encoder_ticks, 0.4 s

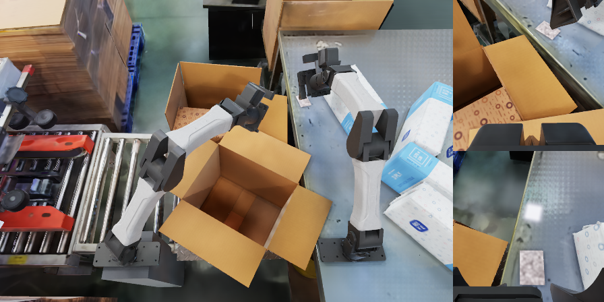R joints 5 139 123 -40 -4 -6, 572 -294 381, 57 12 -82, 20 -98 0, 62. L joints -44 138 122 -32 1 -8, 422 -73 391, 47 -47 -74, -62 -78 10, 0. Camera -122 46 1212, 48 -1 -88, -2 -100 0
2102,3625,3449,1598,2000,1984,62,1546,3615,3432,1686,2057,1951,0

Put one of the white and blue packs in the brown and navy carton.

2090,3615,3446,1585,2005,1983,45,1547,3615,3438,1678,2060,1951,0
